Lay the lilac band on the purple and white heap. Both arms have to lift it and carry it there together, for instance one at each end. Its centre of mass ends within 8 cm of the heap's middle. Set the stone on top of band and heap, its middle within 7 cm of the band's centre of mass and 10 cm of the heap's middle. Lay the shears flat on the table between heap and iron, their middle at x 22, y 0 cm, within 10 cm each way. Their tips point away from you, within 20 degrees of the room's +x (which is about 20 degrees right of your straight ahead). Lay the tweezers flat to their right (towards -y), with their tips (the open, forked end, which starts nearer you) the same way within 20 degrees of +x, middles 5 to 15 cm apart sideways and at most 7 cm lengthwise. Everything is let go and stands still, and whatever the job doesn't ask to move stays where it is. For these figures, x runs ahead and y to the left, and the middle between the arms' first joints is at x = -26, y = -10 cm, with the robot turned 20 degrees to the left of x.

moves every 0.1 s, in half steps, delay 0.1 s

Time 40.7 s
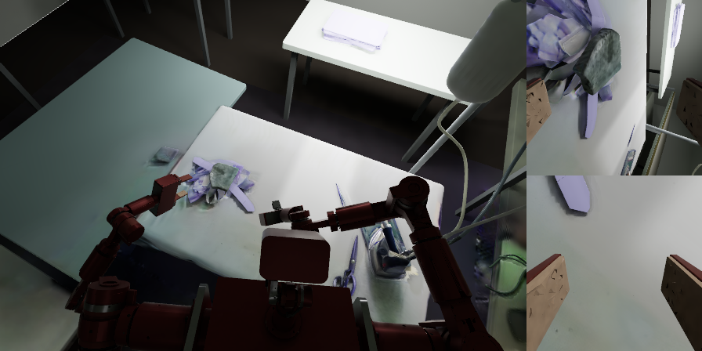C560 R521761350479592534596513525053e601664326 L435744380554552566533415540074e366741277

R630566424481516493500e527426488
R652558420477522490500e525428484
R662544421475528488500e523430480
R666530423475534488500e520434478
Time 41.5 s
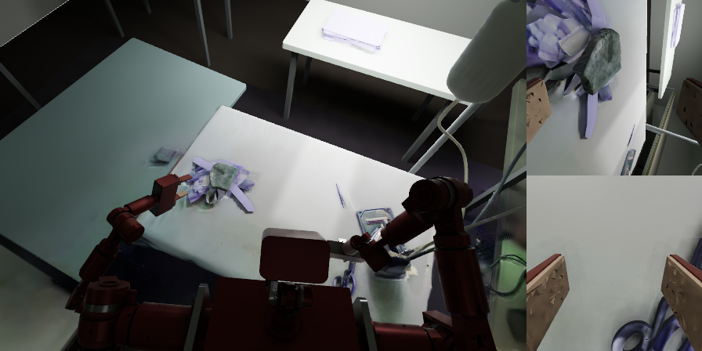C560 R585776315502600504597499475053e609637319 L435744380554552566533415540074e366741277

R569490460491522493500e505474486
R538492479496514496500e503486492
R513496493e502494496
hold
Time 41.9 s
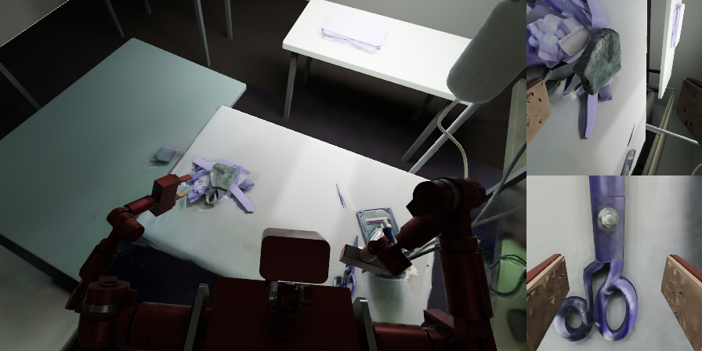C560 R594774309506600499594494465053e611633317 L435744380554552566533415540074e366741277

hold
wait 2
R498518506e507522511
R499550512e529562532
R501556510e535572533
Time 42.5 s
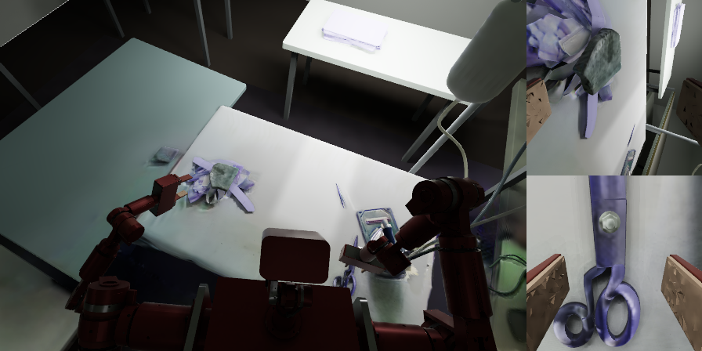C560 R595779311506600499593494465053e612637319 L435744380554552566533415540074e366741277

R500528502e517536515
R500506498
hold
hold
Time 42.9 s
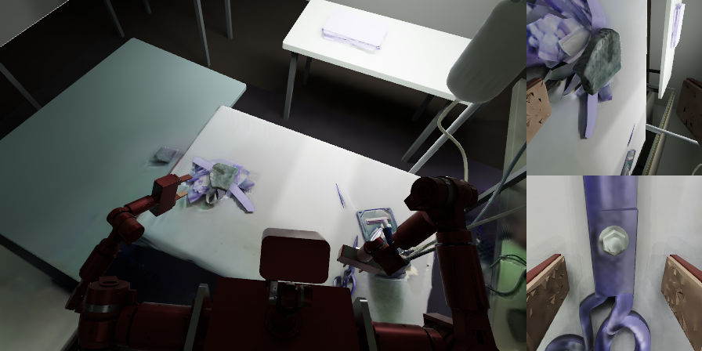C560 R595783311506600499593494464053e616644322 L435744380554552566533415540074e366741277

hold
R500500500500500500494
R500502500500498500494
hold
R500502500
R500504500
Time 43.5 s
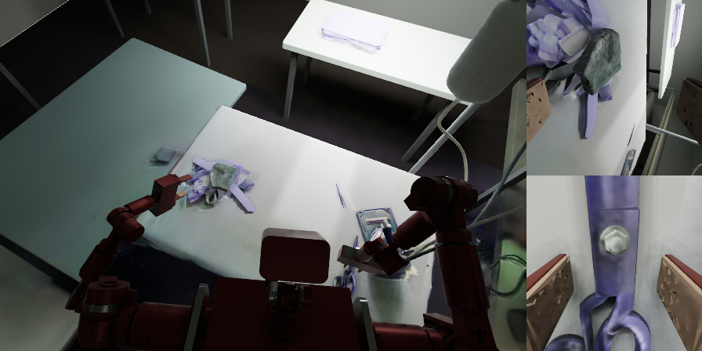C560 R594783311506600499594494465048e616644322 L435744380554552566533415540074e366741277

R500504498
hold
R500502500
R500504500
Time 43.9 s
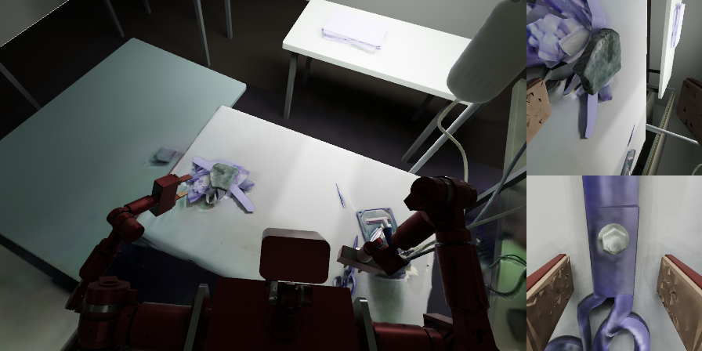C560 R595783311506600499594494465048e616644322 L435744380554552566533415540074e366741277

hold
R500502500
R500504502
Re512510503
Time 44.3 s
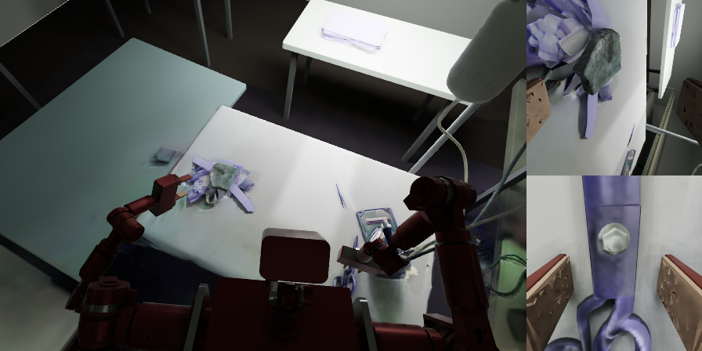C560 R594784311506600499594494466048e616645322 L435744380554552566533415540074e366741277

R500502500e512508501
R500504498
R500504498
R500500500
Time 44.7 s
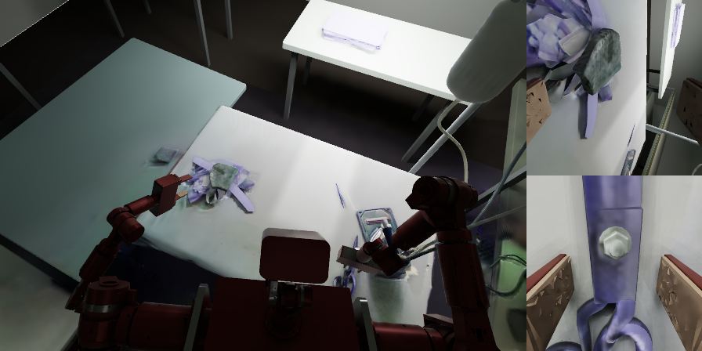C560 R594784311506600499594494466047e618646323 L435744380554552566533415540074e366741277

hold
hold
hold
R500500500500500500460
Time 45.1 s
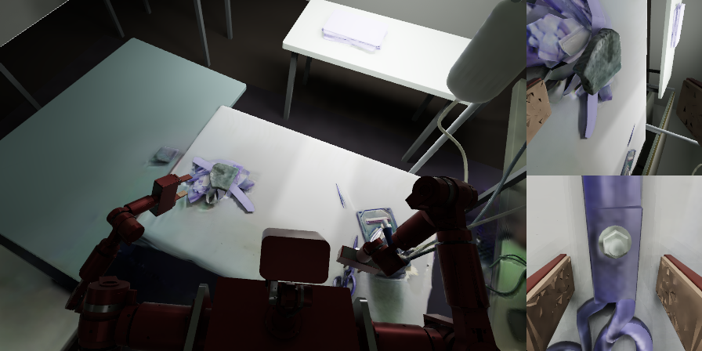C560 R595784311506600499594494465047e618646323 L435744380554552566533415540074e366741277

R500500500500500500460
R500502500500500500478
R500500500500500500478
R500500500500500500478
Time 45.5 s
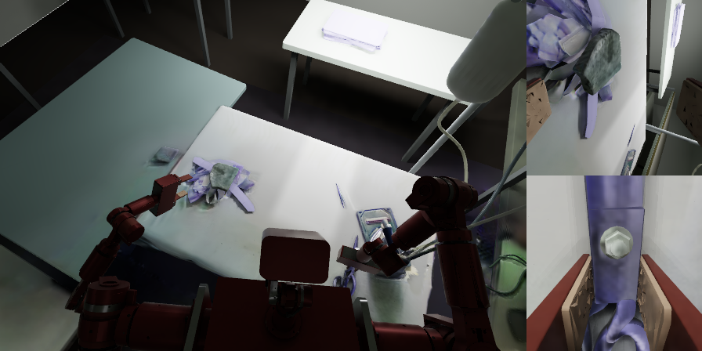C560 R594784311506600499594494465022e617645322 L435744380554552566533415540074e366741277

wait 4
R494470504
R489442511
R469440535
R452446552
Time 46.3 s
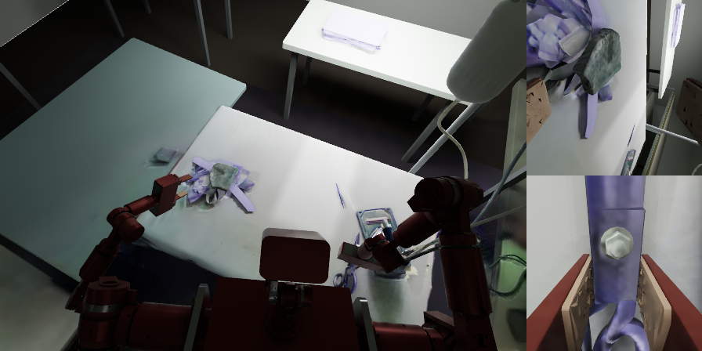C560 R593777314506600499594494465022e614637319 L435744380554552566533415540074e366741277

R446448554e492468479
R448450554e536492493
R446450552
R446450552
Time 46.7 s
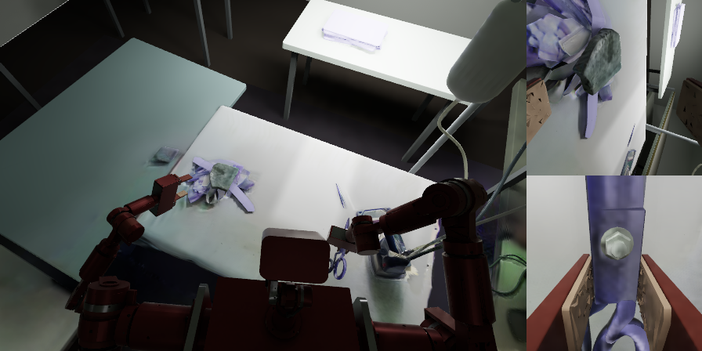C560 R581766325506600499594494466022e609630314 L435744380554552566533415540074e366741277

R446450552500504500490
R448450552
R470472530e509512507
R494496506e512510505
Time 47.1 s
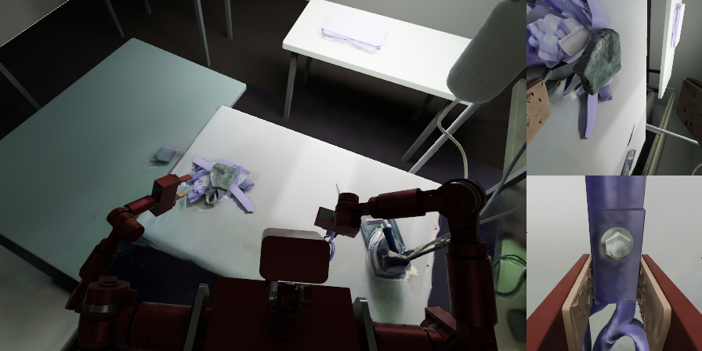C560 R570756337506600500593494464022e609630314 L435744380554552566533415540074e366741277

hold
hold
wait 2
R492500507e498504502
R475504520502496502490e493516511
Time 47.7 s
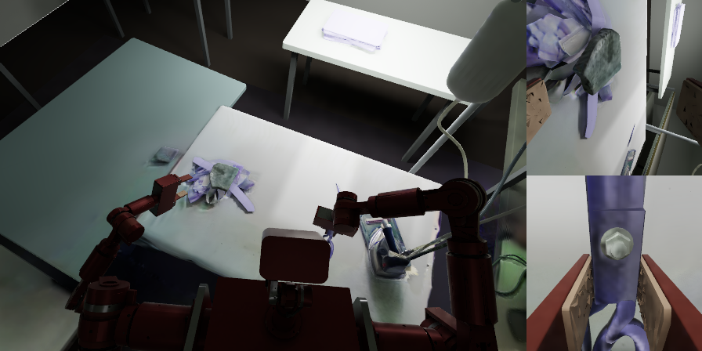C560 R570755337506600499593494464022e610632315 L435744380554552566533415540074e366741277

R455512540504492504490e485534519
R438518555506490504490e478552528
R425524564506488506490e470566532
R419528569506490506490e466580533
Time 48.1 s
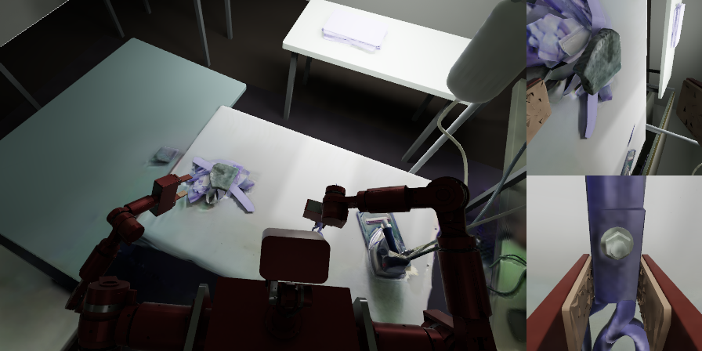C560 R559758348503600504595498470022e607641320 L435744380554552566533415540074e366741277

R421532568506494504490e462590529
R429538564504498504490e460596523
R440546555e459598517
R457552543498504500490e457598509
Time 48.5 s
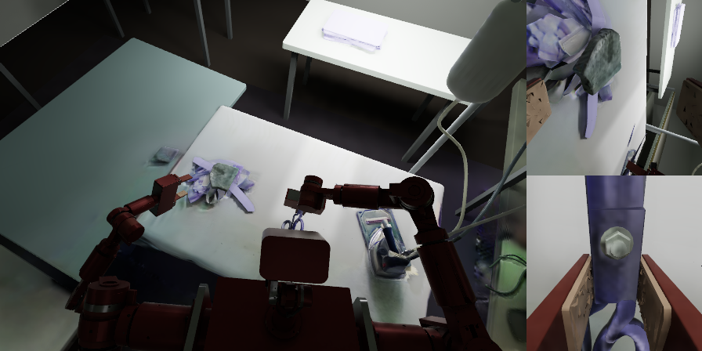C560 R543765363500600508596502473022e599660325 L435744380554552566533415540074e366741277

R474556528494510498490e460592501
R489558517492512497490e461584495
R500556504492510495490e465574491
R508550493491508493490e471560490
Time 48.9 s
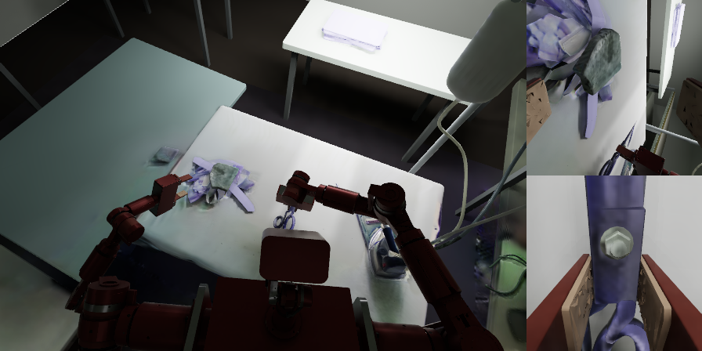C560 R539777369502600505594499467022e590678325 L435744380554552566533415540074e366741277

R509540489492508495490e477544490
R505524492494504498490e488524495
R502508498e496508498
hold
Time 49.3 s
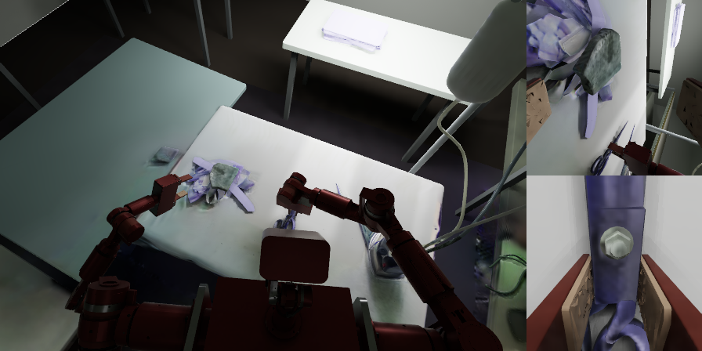C560 R540784368506600499593495463022e587687324 L435744380554552566533415540074e366741277

hold
hold
hold
R498500500500500500516
R500500500500500500516
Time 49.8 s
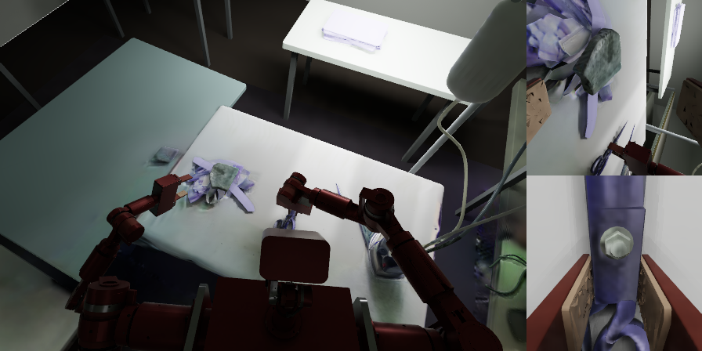C560 R540784368505600499593495463027e586687324 L435744380554552566533415540074e366741277

R500500500500500500506
hold
hold
hold
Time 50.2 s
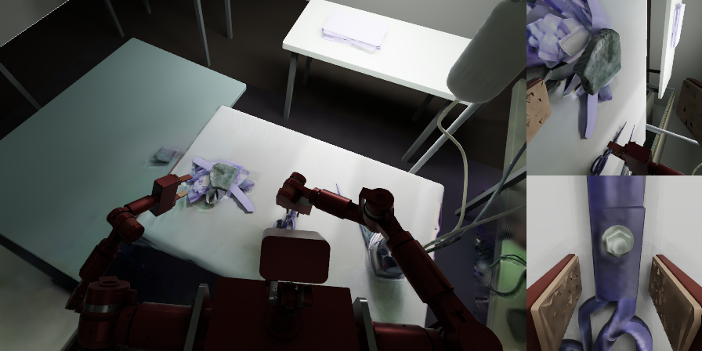C560 R540784368505600499593495463038e587686324 L435744380554552566533415540074e366741277

R508466501500506500500
R514432503500510500500
R533440513502522502500
R548458520502534504500
R554462522502536504500
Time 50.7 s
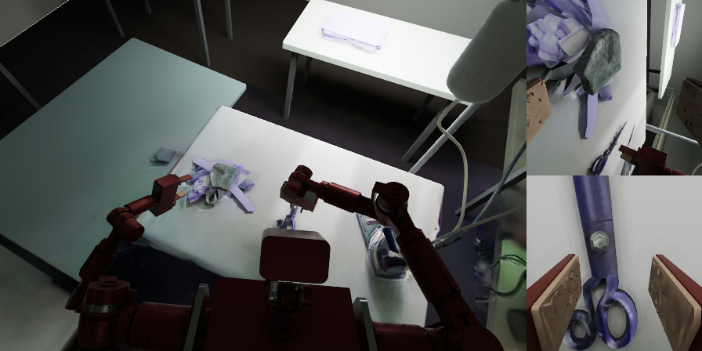C560 R546772370504600499585496448038e595678326 L435744380554552566533415540074e366741277

R554462520502536504500e561486507
R554462520502536502500e559488505
R556464520502536502500
R554464518502536504500
